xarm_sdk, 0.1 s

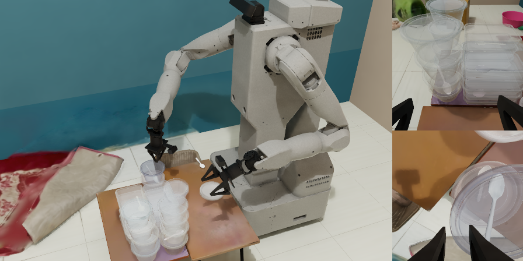R 521 -60 152, 0 1 -100, 76 65 1, 25. L 406 319 263, 93 3 -37, 2 -100 -1, 89. Camera 881 1503 1408, -28 -78 -56, -94 34 0
right.set_servo_cartesian([521.3, -59.8, 152.3, 179.6, -0.2, 130.3])
right.set_gripper_position(235)
left.set_servo_cartesian([406.4, 318.8, 262.7, -178.6, -68.5, 0.0])
left.set_gripper_position(840)

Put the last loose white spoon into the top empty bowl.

right.set_servo_cartesian([521.2, -61.3, 163.4, 179.6, -0.6, 130.1])
right.set_gripper_position(238)
left.set_servo_cartesian([406.5, 318.5, 262.8, -178.7, -68.6, 0.1])
